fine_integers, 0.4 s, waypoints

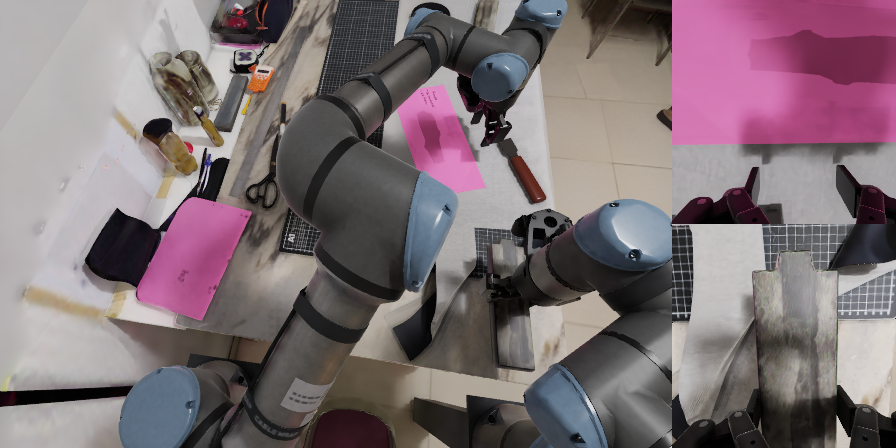R 249 -250 94, -1 0 -100, 0 -100 0, 66. L 673 -229 39, -2 2 -100, 96 29 -1, 69. Camera 77 6 742, 40 11 -91, 14 -99 -6
24887,-25023,9371,-31387,37,83,6551,67276,-22889,3933,-18552,-25073,-68,6920

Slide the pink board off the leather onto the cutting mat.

24829,-25087,9356,-31390,27,85,2522,67278,-23398,1453,-19762,-26418,2234,6960
